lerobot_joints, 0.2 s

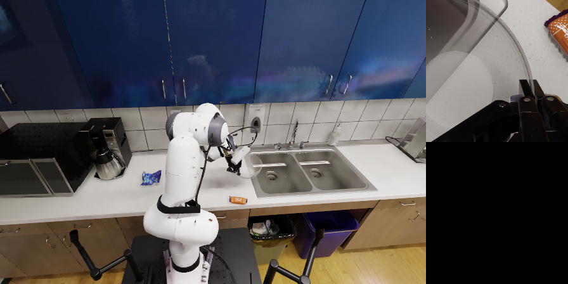R joints -16 23 -11 -122 -33 144 -42, 495 -313 345, -11 -38 -92, -67 71 -21, 4. Camera -404 -76 1219, 82 -7 -57, -8 -100 0
{"j1.pos": -15.9, "j2.pos": 23.0, "j3.pos": -10.6, "j4.pos": -122.3, "j5.pos": -32.7, "j6.pos": 144.0, "j7.pos": -42.2, "grip.pos": 5}

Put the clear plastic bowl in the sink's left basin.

{"j1.pos": -23.9, "j2.pos": 32.4, "j3.pos": -9.4, "j4.pos": -109.3, "j5.pos": -29.2, "j6.pos": 145.0, "j7.pos": -57.0, "grip.pos": 0}
